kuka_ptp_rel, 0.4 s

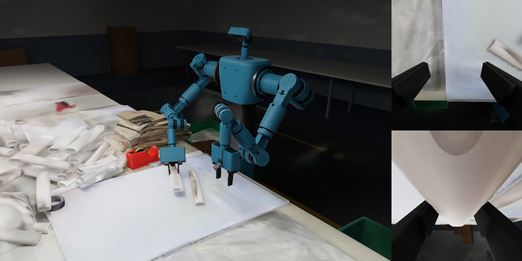R joints 138 -82 9 85 42 -53 12, 466 -28 54, 25 52 -82, -90 43 0, 40. L joints -123 -89 105 -109 -14 141 -24, 464 414 221, -1 0 -100, 1 -100 0, 72. Camera 1339 1476 951, -53 -78 -34, -83 56 0

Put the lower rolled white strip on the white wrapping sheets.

R: PTP_REL {A1 -1.35, A2 -0.14, A3 -0.44, A4 -2.16, A5 -0.54, A6 2.11, A7 -1.04}
R: GRIP(29.3)
